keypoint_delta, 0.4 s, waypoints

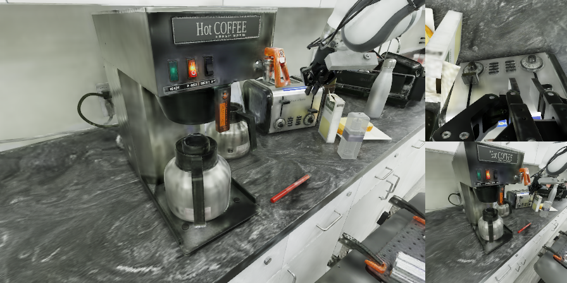R 331 221 743, -7 92 38, -99 -2 -14, 21. Camera 428, -1 48 88, 100 2 0

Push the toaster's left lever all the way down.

R447517553466493510508494510
